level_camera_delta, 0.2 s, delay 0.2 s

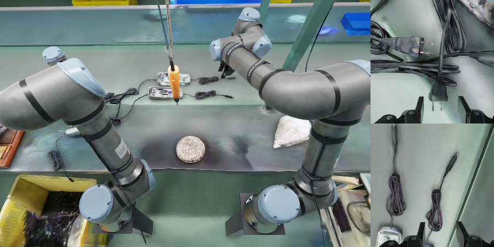R 168 827 773, -24 97 -5, 20 0 -98, 42. L -544 916 682, 0 100 1, -56 0 -83, 46. Camera 983, -2 86 50, 100 2 0

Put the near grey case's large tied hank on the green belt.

R500500500500500500499 L501532500500500500495
